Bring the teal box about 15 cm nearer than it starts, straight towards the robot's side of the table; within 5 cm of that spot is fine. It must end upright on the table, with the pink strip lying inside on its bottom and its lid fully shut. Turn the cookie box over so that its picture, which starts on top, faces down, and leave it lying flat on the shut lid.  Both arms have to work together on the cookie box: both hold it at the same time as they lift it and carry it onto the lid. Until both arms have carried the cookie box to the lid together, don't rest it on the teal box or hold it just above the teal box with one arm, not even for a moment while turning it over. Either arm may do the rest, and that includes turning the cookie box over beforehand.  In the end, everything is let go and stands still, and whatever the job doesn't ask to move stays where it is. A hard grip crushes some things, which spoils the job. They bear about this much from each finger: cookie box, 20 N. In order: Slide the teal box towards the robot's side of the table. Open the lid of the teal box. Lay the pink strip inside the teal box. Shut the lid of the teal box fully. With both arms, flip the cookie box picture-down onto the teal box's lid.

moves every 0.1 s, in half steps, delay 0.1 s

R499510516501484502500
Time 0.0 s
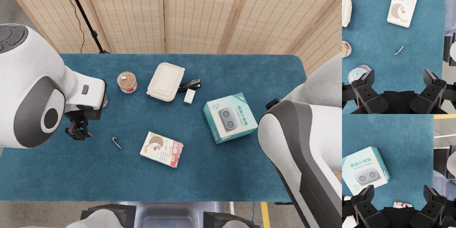C568 R571644287498600497491497400085e561557171 L445642298501600501493501400085e437557179

R497520532501468502500
R495530546502454504494
R497538554499448503494
R499544560497446503492
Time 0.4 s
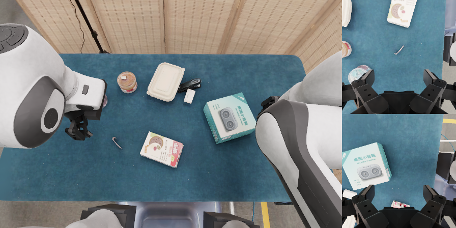C568 R570645290498600499505499400081e562556173 L445642298501600501493501400085e437557179

R502544565496444502500
R503542567496442502494
R503542567496442502500
R504542566496442502494
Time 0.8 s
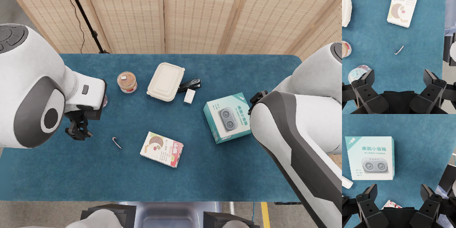C568 R569650297496600499531501405073e565553183 L445642298501600501493501400085e437557179

R504542566498444501500
R504544566498444501493
R504544566498442501500
R503544567498442501494
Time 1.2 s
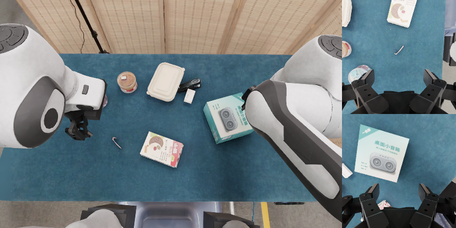C568 R568655305495600499556502417066e567550193 L445642298501600501493501400085e437557179

R503544567498442501500
R501544568498444501495
R501544568499444503500
R498546567497444503495
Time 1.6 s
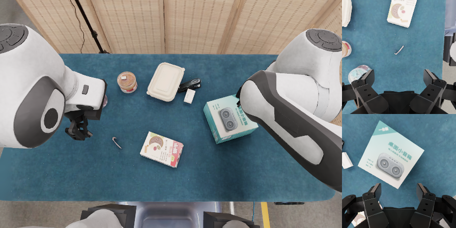C568 R568659313495600499577503436060e568549204 L445642298501600501493501400085e437557179

R496546568497444503500
R496546568498444505494
R495546571498444505500
R497548570498444505493
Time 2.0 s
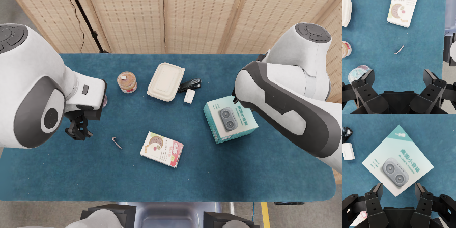C568 R568664321495600497592504460054e567549215 L445642298501600501493501400085e437557179

R497548570500444504500
R497548570500444504494
R495548571500444504500
R497538554499460503500
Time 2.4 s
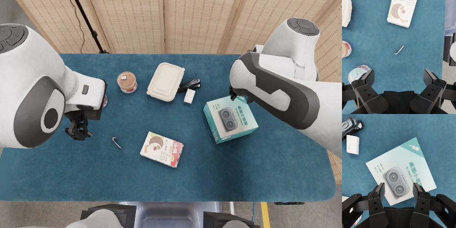C568 R567669329494600497599506487048e565551225 L445642298501600501493501400085e437557179

R498538552499464503500
R498534547499466503500
R497534546500466504500
R497528537499476503500
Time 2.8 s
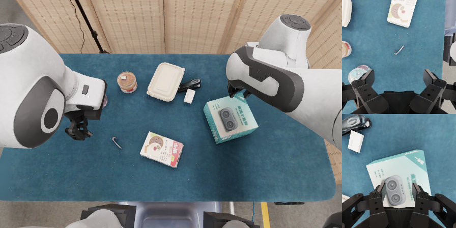C568 R567672335494600496600506506046e564553232 L445642298501600501493501400085e437557179

R495528533499478503494
R496526530499480503494
R494524529499480503495
R494524529500480504500
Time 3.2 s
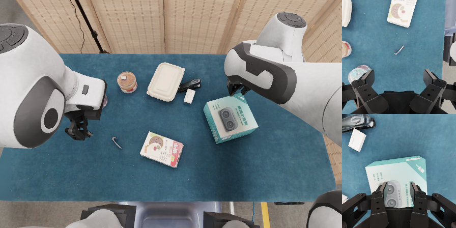C568 R567674338494600495598507516040e563555236 L445642298501600501493501400085e437557179

R494526529500480504500
R494526529499480503500
R496524524499486503500
R496520520499492503500
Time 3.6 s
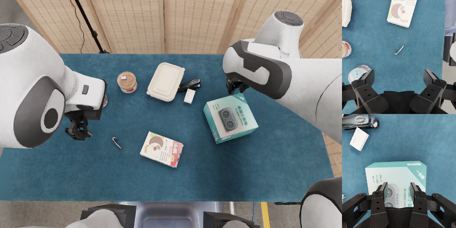C568 R567675341494600495596507525039e563556239 L445642298501600501493501400085e437557179

R498518514
R499514512
R499514512
R499514512
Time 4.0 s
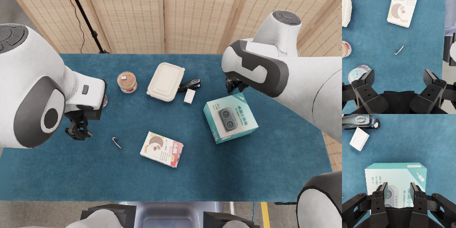C568 R566676341494600495596507527039e563556240 L445642298501600501493501400085e437557179

R500514509
R501512506
R500506504
hold
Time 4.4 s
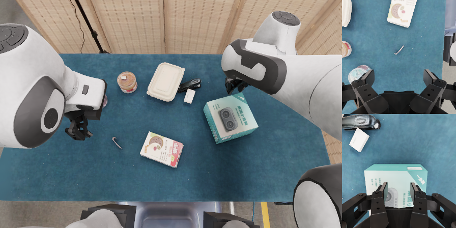C568 R566678342493600494596508528039e563557242 L445642298501600501493501400085e437557179

hold
R500496500
R501496497
R501498497
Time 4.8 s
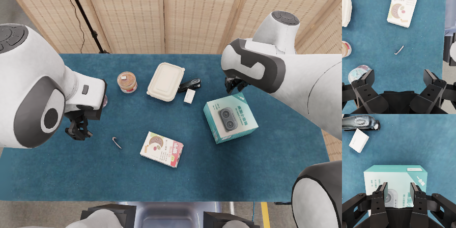C568 R566678343493600494596508528039e563558243 L445642298501600501493501400085e437557179

R500498496
R500498496
R500498496
R500498496
R500498496
R496508511 L528508494501508497491
R492518526 L558516486502518495491
R490528540 L584522481505526491494
R492528539 L572522480503522492500
R492536545497498499500 L575528476505522491491
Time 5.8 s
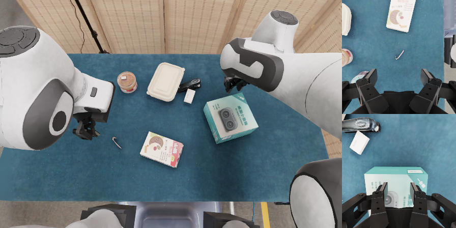C568 R565679345493600495596509528039e562558244 L452643297503600501486501401076e435557179

R492542550 L576528474505524491491
R493544556 L588532470506528489491
R495536546 L567524473505522491500
R497540537 L569526472507524490491
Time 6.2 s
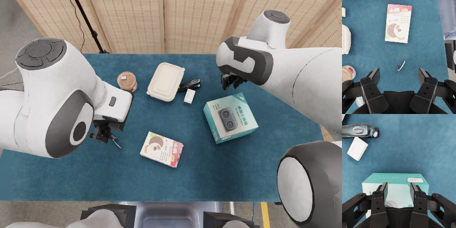C568 R564683350493600494596509528039e561562250 L463646295507600501475503403067e432557180

R499544527 L573526473506526489491
R499548522 L587530469508528488494
R499538518 L567524473505522491500
R499538516 L569526472505522491491
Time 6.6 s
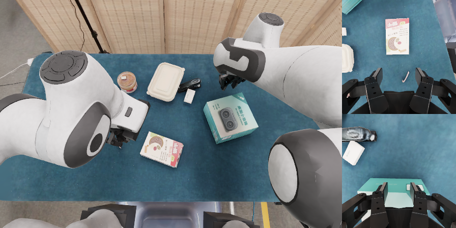C568 R564688352493600493596509528039e561564254 L474649292511599503464506407058e430557181

R500540515 L574528474505526491491
R500544513 L587532473506528489491
R500536513 L566528476503522492500
R501538511 L569530477503524492492
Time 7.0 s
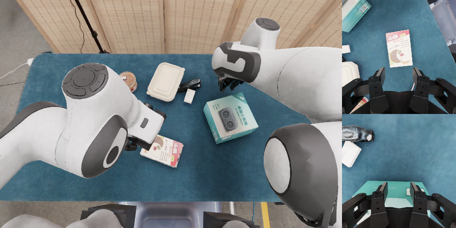C568 R564693352493600493596509528039e561566257 L485651290515599504454510412049e427557182

R501540511 L573532477502526490492
R500544509 L586534476504528489494
R500536509 L565530479503522492500
R501530502 L569532477501522493491
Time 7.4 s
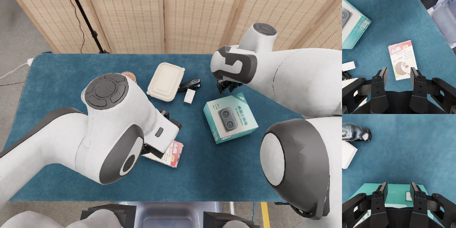C568 R564698352493600493596509528039e561568259 L496654287520598504445514418041e427555187

R503520497 L573532477502524490491
R505516491 L586534476502528490491
R504512489 L568528480501522493500
R506512484 L570528481501524493491
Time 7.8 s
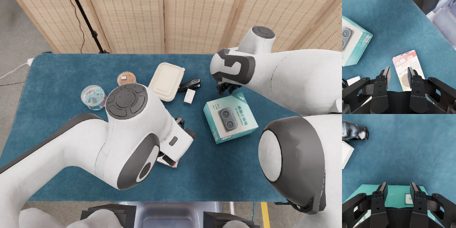C568 R564700352493600493596509528039e561569260 L506658284524597503436518425032e427553192

R505510478498498501500 L577526482502526490491
R505506473 L592526479504528489494
R503504479 L574522483501522493500
R505500469497504503500 L576524483501524493491
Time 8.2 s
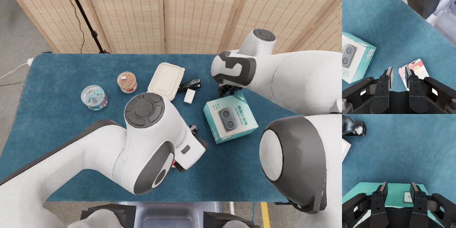C568 R566702350493599492595509528039e561569260 L516661281528596502429522433023e430551199

R508496461495508509500 L581526484501526493491
R512494450494510511500 L594528483502528490494
R510494456495508509500 L575524485501522493500
R512494446492508510500 L578528483501522493493
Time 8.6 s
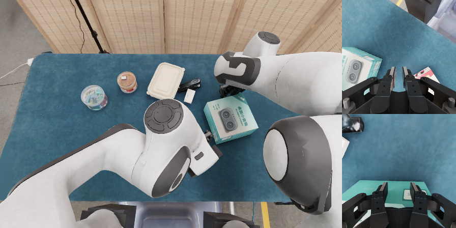C568 R567702348489599491596512525039e562568259 L527663278531595500422525442014e434550205

R511494438490508511500 L582528482501524493493
R510494431489510514500 L589530478502526490493
R511494424488510517500 L596536475502528490496
R511492420488512517500 L599540472502528490500
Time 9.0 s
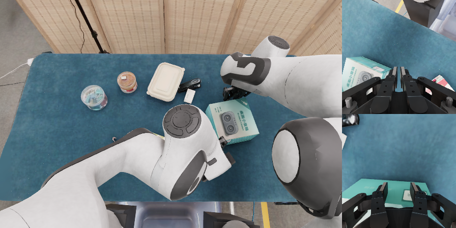C568 R570703343484598490597518519039e565567258 L538666275534594497417529452006e440549212

R510492422488510517500 L589540474503526492500
R509490421488510517500 L589542474503524492500
R509490421488510517500 L590544471503524492500
R506490427490508516500 L579538475501520493500
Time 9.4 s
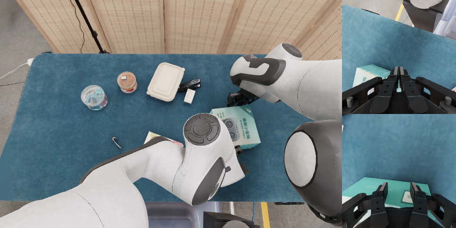C568 R573703335476596488596525512039e568565255 L550671271538592494413533463003e449550219

R505490425490508516500 L581542469501520493490
R505490421489508518500 L582544468501522493497
R499490428490506516500 L571540472501518493498
R499490426491502518500 L571542472501518493499
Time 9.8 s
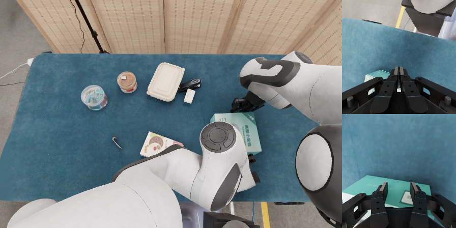C568 R575703328469594487595532506039e570564252 L560676266540591491411536473002e458551223

R497490427491498518500 L569540472502516495499
R494488430491496518500 L565538474502516495499
R493488442492496512500 L551530481502512495499
R492488449494498511500 L545526483502510495499
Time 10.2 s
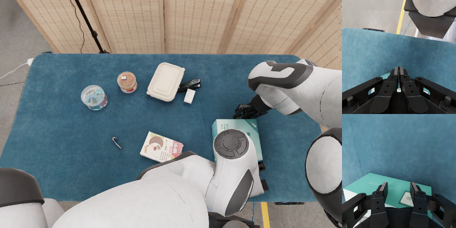C568 R577703321463591484592538505039e572562250 L569681262541591489410538480002e465554227

R489488452494498511500 L539524484502508495499
R490490454494498511500 L537520485500508496499
R491490456494498511500 L533520485500506496499
R492490460493498510500 L529518487501506497499
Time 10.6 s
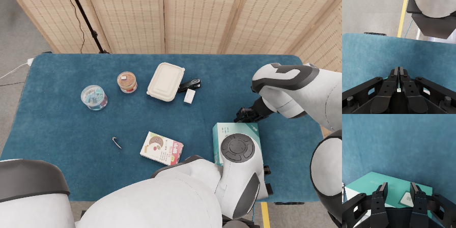C568 R577703317459590484591542505039e573562249 L573683260542590488410540484002e469556229

R490490460493498510500 L528516489501506497499
R489488463495496509500 L525516488501506497499
R489488463495496509500 L525516488501506497499
R490488465494498507500 L522514490501506497499
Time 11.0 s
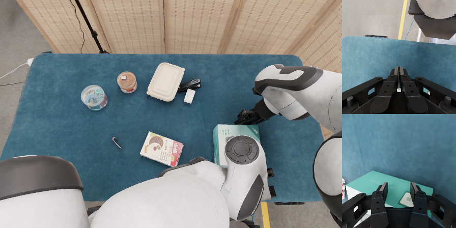C568 R577703315457589483590544505039e574562249 L576685258542590487410540486002e472557230

R489488467494498507500 L516512492
R489488472496498506500 L514510496
R490490474495498504500 L510508498
R491490476495498504500 L509506496
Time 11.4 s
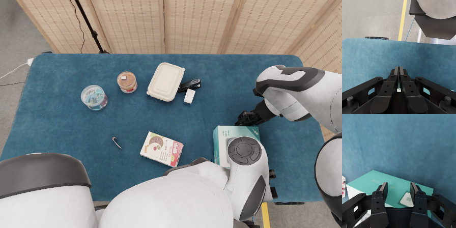C568 R577703314456588482589545505039e574561248 L578686258542590486409541488002e473558231

R491490476495498504500 L507506497
R493490479 L507506497
R495492485 L505506497
R498494492 L505504497
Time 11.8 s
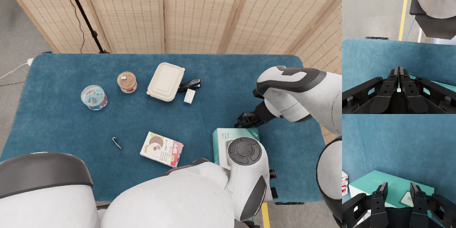C568 R576702312455587481588547504039e574561248 L578686258542590486410541488002e474558231

R501498497
hold
hold
R503502501
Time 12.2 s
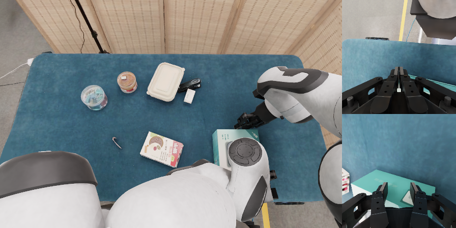C568 R576701311454587480588547504039e574560247 L579687257543589486410541489002e474559231

R503502501
R503502501
R503502501
R503502503
R503502501
R503502503
R503502503 L494522501
R502502504 L489544501500502500499
R502502504 L485566500500504500499
R502502504 L481580502500506500499
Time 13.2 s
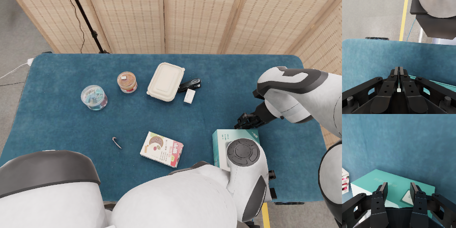C568 R576701311455587480588547505039e574560247 L579689257543589486410542489002e475559232

R502502504 L485574509
R502502504 L492562515
L502538519
L507520521
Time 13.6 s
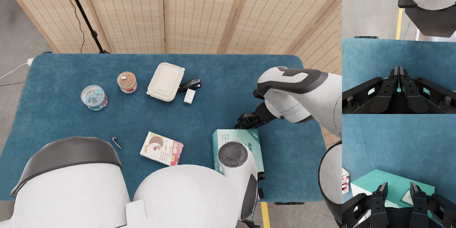C568 R576701311455587480588547505039e574560247 L575699258542589485409541491002e480563237

L509508524
L507502525
L506500526
L504500527
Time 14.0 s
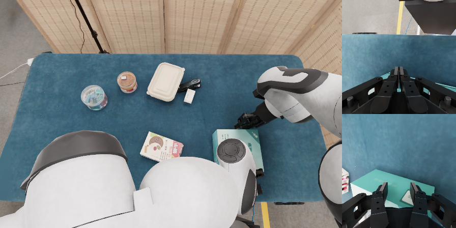C568 R576701311455587480588547505039e574560247 L576701261543589486410542491002e481564239

L502502523
L502504519
L501500513
L500494509
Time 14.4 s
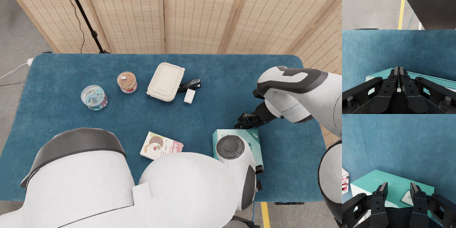C568 R576702311455587480588547505039e574560247 L576700263544589487410543490002e481565240

L500484509499504503499
L501474511
L499462512501504502499
L496452511
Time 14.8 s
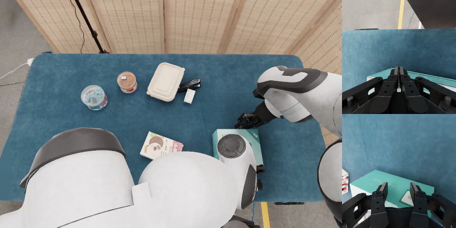C568 R576702311455587480588547505039e574561247 L577700264543589486410543492002e481564240

L493438514503500503499
L491430518
L486420522504498505499
R498500496 L480416524506498504499
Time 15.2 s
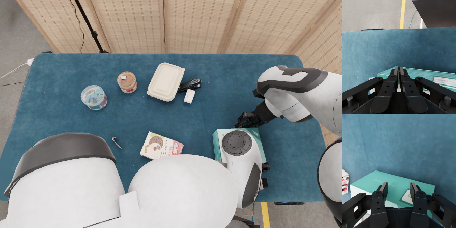C568 R576702312455587480588547505039e574561247 L579693265544589488410543494002e478562237

R497500495 L477410535506498504499
R497500495 L472406544507498506499
R497500495 L471430538504498505499
R497500495 L471434547505496506499
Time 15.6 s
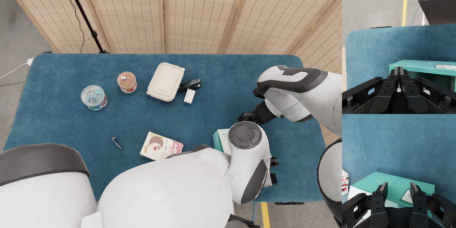C568 R576702312455587480588547505039e574561247 L580681269545589490410544495002e472558233

R497500495 L472438553505496506499
R497500495 L471450547505498506499
R504492509 L473450561505498506499
R512484521 L476450571505498506499
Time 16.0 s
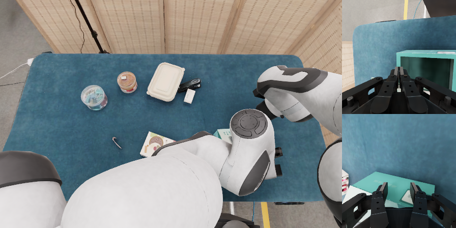C568 R576702312455587480588547504039e574561247 L579671276545589494411545497002e468556231

R515480528 L477456570503498507499
R521474541 L477462579503496507499
R525472548 L478470581503496507499
R525472550 L478478576503496507499
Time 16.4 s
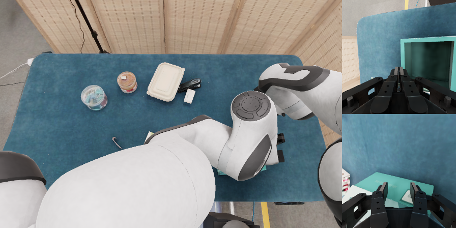C568 R577700313455587480588547504039e574561247 L579664285546589497411546498002e465555231

R522480543 L479488558502498508499
R520484539 L482498550500498509499
R519488535 L484504542500500509499
R517488536 L488508541500500509499
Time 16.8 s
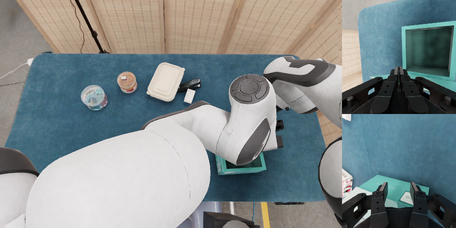C568 R579697317455587480588547504039e575561248 L577660294546589500411546498002e465555233

R516488534 L489510538500500509499
R515488533 L490512536499500507499
R514490531 L490510531499500507499
R513490529 L489506529499502507499
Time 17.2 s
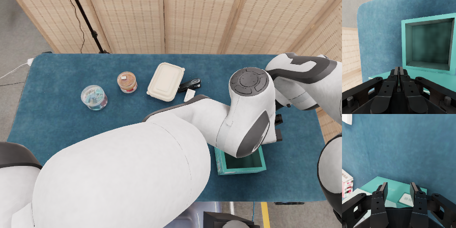C568 R580696320455587480588547504039e575562249 L577660298545589501411545498002e466556234

R515490528 L489504529501502506499
R514490526 L488504527501502506499
R514490525 L489504523501502506499
R510492522 L490506516499502507499
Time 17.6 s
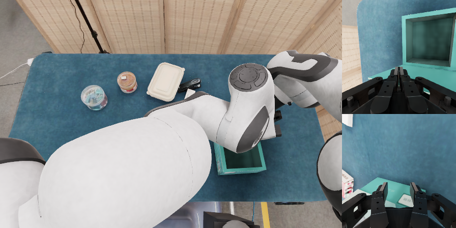C568 R581695321455587480588547504039e575562249 L577660301545589501411545498002e466556235

R509494520 L490506511499502507499
R508494518 L489506510499504507499
R508494518 L488506508499502507499
R508494516 L486506509499502507499
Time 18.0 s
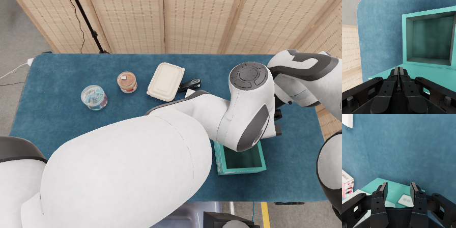C568 R581695322455587480588547504039e575562250 L577660302545589501411545498002e466556236

R506496513 L489504510499502507499
R503500505 L492502506
L497502503
hold
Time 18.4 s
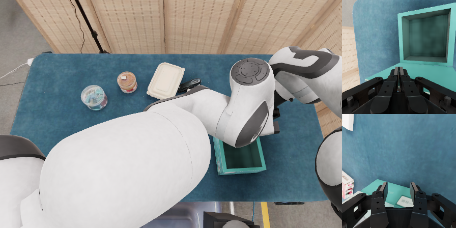C568 R582694324455587480588547505039e576563250 L576660303542591501409542500002e466556236

hold
L501502497
L501502497
L501502497
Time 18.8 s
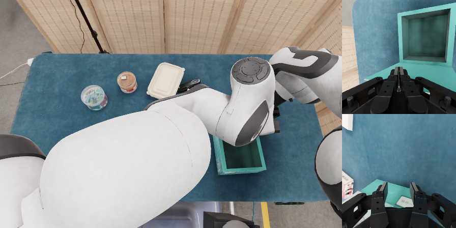C568 R582695324455587480588547504039e576563251 L576660303542591501409542499002e467556236

hold
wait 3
R495454503500500500485 L495474471
R490410507500500500485 L489446443
R490384511502500499473 L461444439500498500499
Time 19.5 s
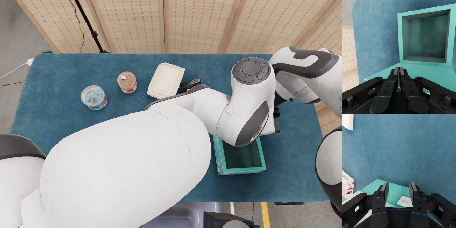C568 R582693324455587479588547504032e576562250 L576660302542591500409542499002e466556236

R489372514504502498483 L429446442498494501499
R487378510504502498485 L398458452499492503499
R488402503507494501486 L379474463498490505499
R488424499512486501493 L369484470498490505499
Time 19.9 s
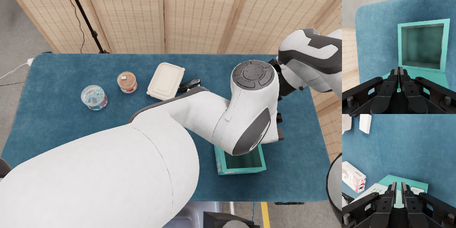C568 R581676326455587480588547505009e574558243 L571655296541591500409541496002e460553230

R490440498514480502495 L367488474498490505499
R489456496520474504500 L367492480498490505499
R489466496522470505500 L370494481498488505499
R489472494522468505500 L372496485498488505499
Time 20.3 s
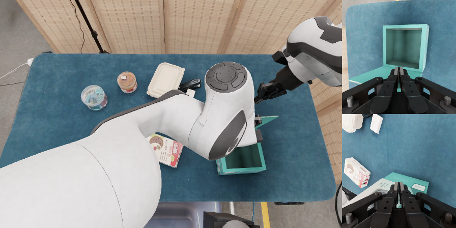C568 R581667326455588482587547514003e573556238 L556655294537593500408537491002e451550224

R490478492522468505490 L375500492498488505514
R490482489524468504497 L377504500499486507500
R490484487524468504498 L379508505497486508500
R491488485524470504499 L382510513497486508496
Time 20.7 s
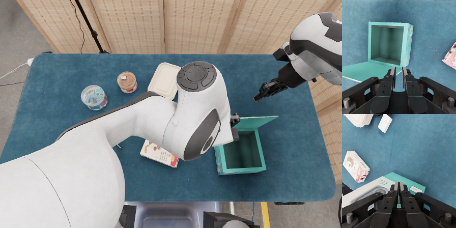C568 R581664327456588484583547531001e573555235 L540656295534594500407533484014e444549219

R491490486524472504499 L387512517497484508492
R491492486527472505499 L390514520497484508495
R493494490521480503499 L420506508498488505500
R494496492521482503499 L420508508498490505500
